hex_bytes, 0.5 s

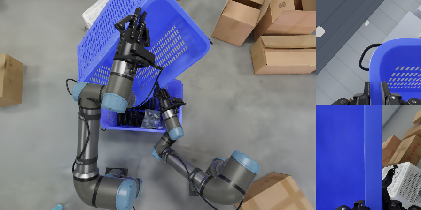R -4 927 385, -30 7 95, 61 78 14, 17. L -59 460 435, 27 -17 95, 65 75 -5, 18. Camera 1549, -1 96 27, 100 1 0

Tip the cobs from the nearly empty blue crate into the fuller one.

8DB87E6C071A7877D0FFF81C8698B1789787760FF3
